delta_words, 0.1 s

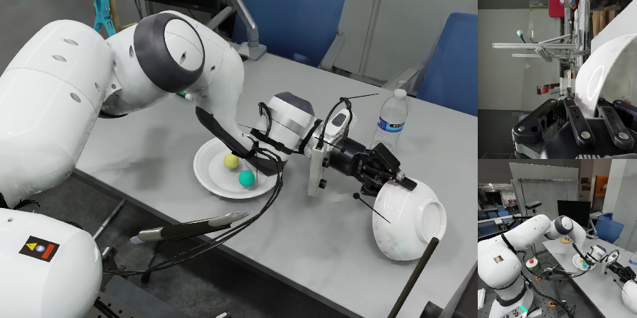R 335 634 565, 72 -2 -69, 1 100 -1, 26. Camera 730, 0 70 72, 100 0 0

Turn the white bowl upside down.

R left 8 down 6 away 7 tipaway 5 tipleft 6 open 32
